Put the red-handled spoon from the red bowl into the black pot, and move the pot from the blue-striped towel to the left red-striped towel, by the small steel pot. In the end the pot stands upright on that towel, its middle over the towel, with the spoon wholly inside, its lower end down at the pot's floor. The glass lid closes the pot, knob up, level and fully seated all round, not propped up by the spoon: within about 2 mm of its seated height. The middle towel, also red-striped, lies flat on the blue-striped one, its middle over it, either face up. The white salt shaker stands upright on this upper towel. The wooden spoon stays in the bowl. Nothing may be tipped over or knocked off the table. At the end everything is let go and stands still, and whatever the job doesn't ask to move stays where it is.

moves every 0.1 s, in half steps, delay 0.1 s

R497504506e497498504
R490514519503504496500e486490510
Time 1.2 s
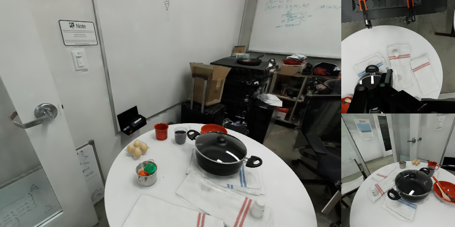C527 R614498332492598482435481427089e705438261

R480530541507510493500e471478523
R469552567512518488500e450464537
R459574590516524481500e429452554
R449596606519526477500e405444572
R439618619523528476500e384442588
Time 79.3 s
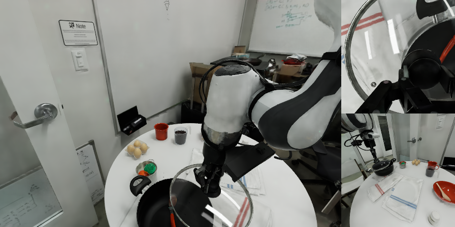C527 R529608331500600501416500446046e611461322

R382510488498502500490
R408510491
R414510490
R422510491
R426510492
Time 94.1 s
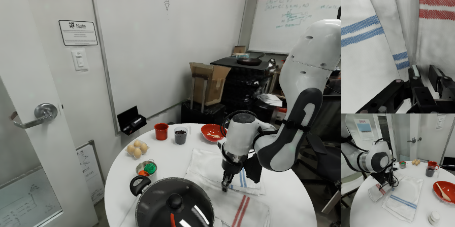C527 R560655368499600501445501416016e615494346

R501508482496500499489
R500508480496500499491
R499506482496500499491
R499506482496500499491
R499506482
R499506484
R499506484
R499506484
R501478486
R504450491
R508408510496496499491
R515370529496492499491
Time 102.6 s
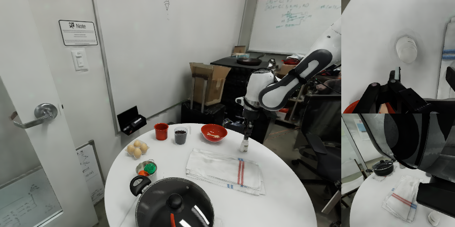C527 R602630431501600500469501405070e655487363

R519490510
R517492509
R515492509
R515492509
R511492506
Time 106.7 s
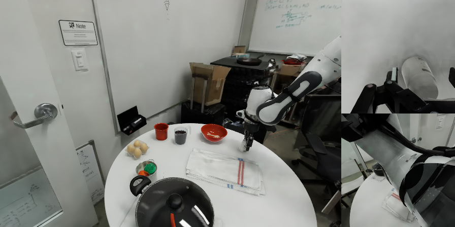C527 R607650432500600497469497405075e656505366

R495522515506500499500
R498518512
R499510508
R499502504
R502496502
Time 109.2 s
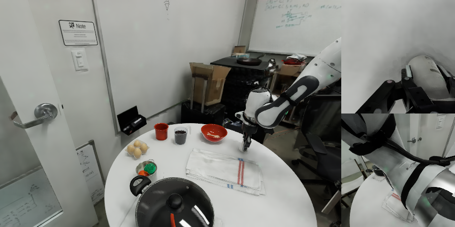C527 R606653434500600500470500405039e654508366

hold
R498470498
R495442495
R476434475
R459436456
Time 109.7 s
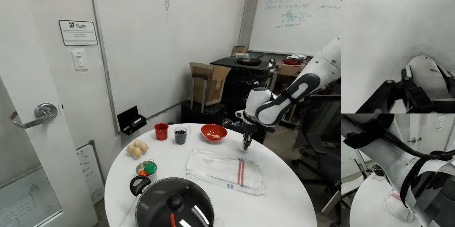C527 R606650434500600500469500405039e654505366

R445456435
R437478423
R433492422
R435498425
R438498431
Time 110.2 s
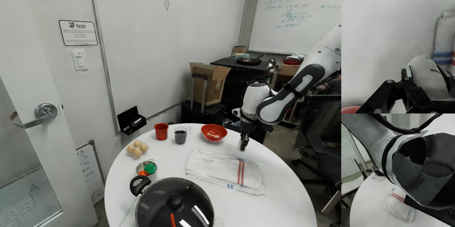C527 R595643421500600498469498405039e650495364

R441498436
R440496438
R440494440
R438494440
R440496442
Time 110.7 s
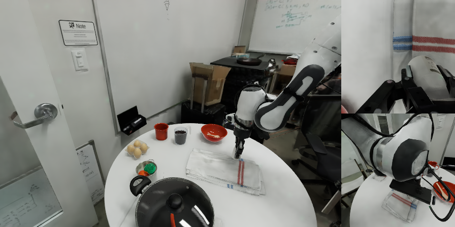C527 R583644407500600498469498405039e642492361

R458496464
R463504471
R468510478
R467514480
R472514487
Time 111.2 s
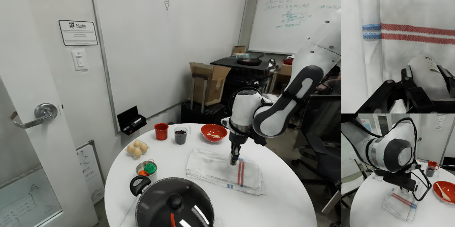C527 R575644397501600498469498405039e635490358

R478522496
R485528503
R488532508
R488536510
R484538511
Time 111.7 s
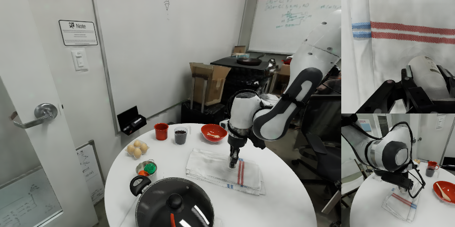C527 R574645394502600498469499405039e633491357

R481540513503498505490
R479540514503498505490
R479538516505498505490
R478534518505498505490
R478528518506498503490
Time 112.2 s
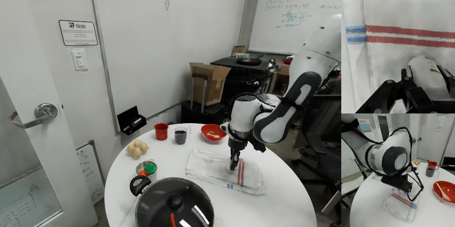C527 R574648393502600497469498405039e633493357

R478524520506498503490
R480522521506498503490
R480520519506498503490
R482522519506498503490
R483520517
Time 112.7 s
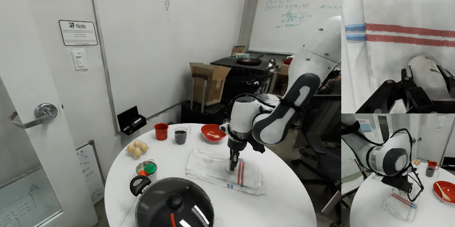C527 R574650393501600498469499405039e632494357

R488516512
R492508509
R497502506
R499498504
hold
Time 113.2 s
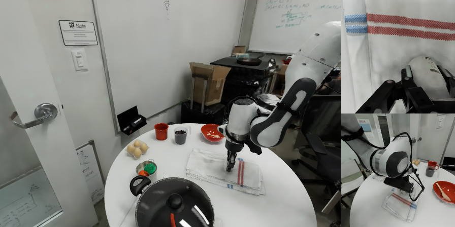C527 R572652395500600500470500405039e631497357

hold
R503498496
R503498496
R503498496
R503498496
R503498496
R503498496
R503498496
R503498496500500500525
R503498496500500500525
R503498496500500500525
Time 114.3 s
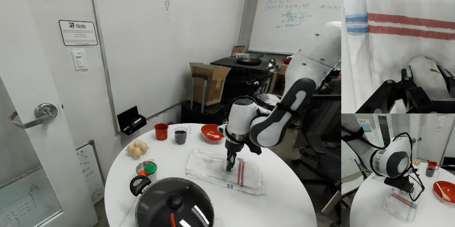C527 R571652396500600500469500405042e631498357

R502498498500500500518
R500496500500500500508
R500496502
R500496502
R500496502
R500496500
R500496500
R500496500
R500496500
R500470500
R500446500
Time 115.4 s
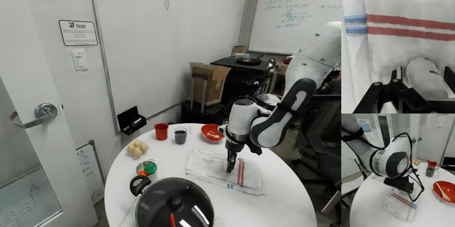C527 R572652395500600500469500405064e631496357

R501408496
R504378491
R509358475496500497505
R515350462495500495505
R519352444495500495511
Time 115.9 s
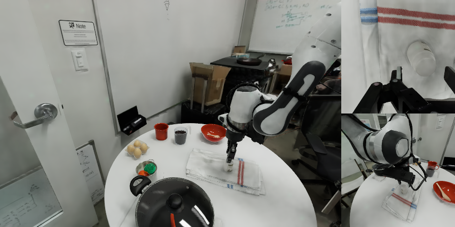C527 R569636397498600502470502405067e633484355

R521356433495500495507
R521376433495502495510
R522392437495502495500
R521428455494502497500
R518458471494502497500
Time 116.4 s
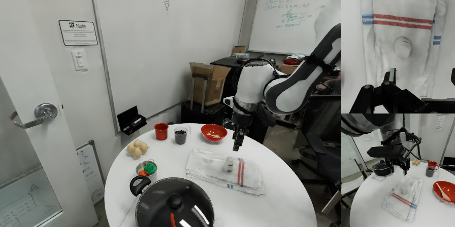C527 R570613388499600502470502404080e639465348

R513482484494502497500
R508494489494502499500
R503498493
R499496494
R498496498
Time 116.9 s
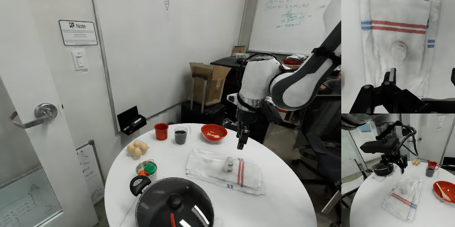C527 R572610386500600501469501405080e640460346

R498496500
hold
R499498504
R499500504
R499500504
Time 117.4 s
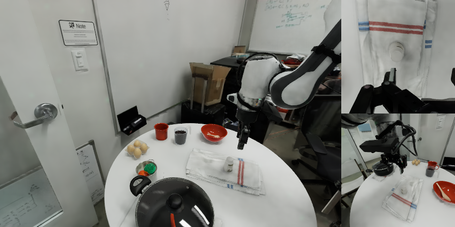C527 R572609385500600499469499405080e641460346

R497500504
R497500504
R497500504
hold
hold
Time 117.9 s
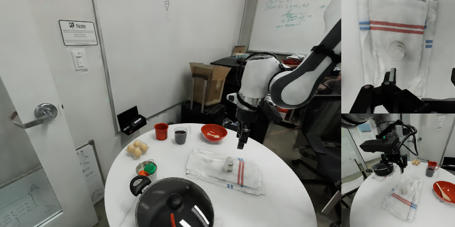C527 R572609386500600500470500405080e641460346

hold
hold
hold
hold
hold
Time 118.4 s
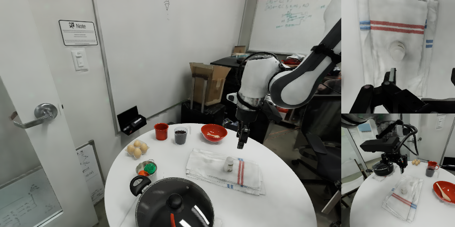C527 R572609386500600500470500405080e641460346

hold
hold
hold
hold
hold
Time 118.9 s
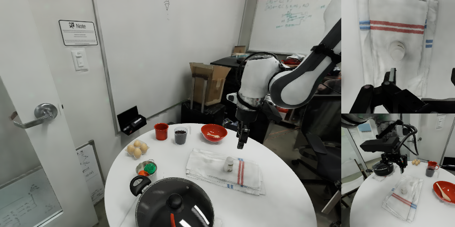C527 R572609386500600500470500405080e641460346

done
